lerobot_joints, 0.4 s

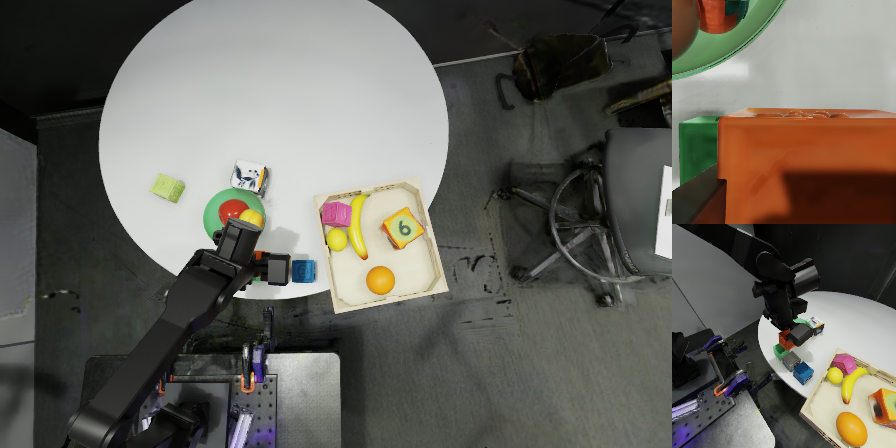R joints -22 96 64 -41 -5 -18, 334 -120 147, 29 -2 -96, -6 -100 0, 43. Camera 262 -305 870, 21 0 -98, 0 -100 0
{"j1.pos": -22.5, "j2.pos": 96.5, "j3.pos": 64.0, "j4.pos": -41.4, "j5.pos": -5.5, "j6.pos": -18.5, "grip.pos": 50}

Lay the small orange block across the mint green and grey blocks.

{"j1.pos": -22.5, "j2.pos": 98.5, "j3.pos": 55.5, "j4.pos": -30.7, "j5.pos": -5.3, "j6.pos": -18.4, "grip.pos": 0}
